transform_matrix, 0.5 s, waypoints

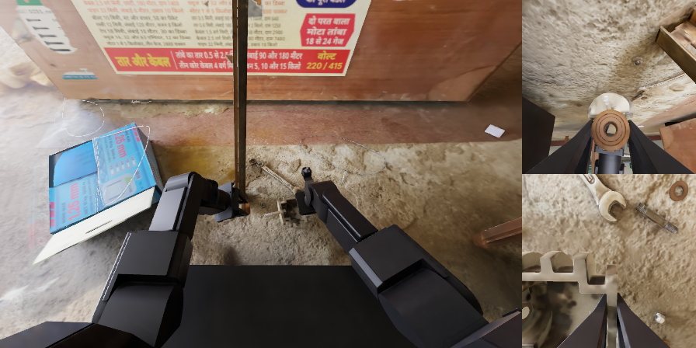R 512 -124 78, 15 4 -99, 18 -98 -1, 8. L 482 81 140, 9 -60 -80, 100 8 6, 34. Base. Camera 218 25 802, 50 1 -86, 0 -100 -1
right matrix: 0.971 0.183 0.155 0.512 0.179 -0.983 0.040 -0.124 0.159 -0.011 -0.987 0.078; gripper: 0.008
left matrix: -0.024 0.995 0.094 0.482 0.797 0.076 -0.599 0.081 -0.603 0.060 -0.795 0.140; gripper: 0.034
base: 0.000 0.000 0.000

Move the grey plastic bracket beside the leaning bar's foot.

right matrix: 0.960 0.223 0.171 0.523 0.220 -0.975 0.039 -0.111 0.175 0.000 -0.985 0.081; gripper: 0.000
left matrix: -0.025 0.995 0.095 0.482 0.797 0.077 -0.599 0.081 -0.604 0.060 -0.795 0.140; gripper: 0.000
base: 0.000 0.000 0.001
